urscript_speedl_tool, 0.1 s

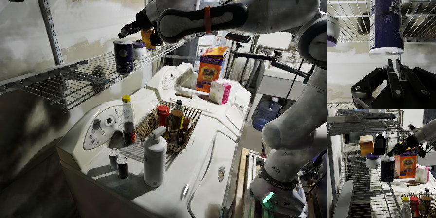R -170 148 810, -78 50 37, -43 0 -90, 11. Camera 627, 3 54 84, 100 -5 0

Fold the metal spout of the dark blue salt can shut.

speedl(in_tool([-0.037, -0.009, -0.132, 0.01, -0.04, 0.00]), a=5)
rq_move(99)
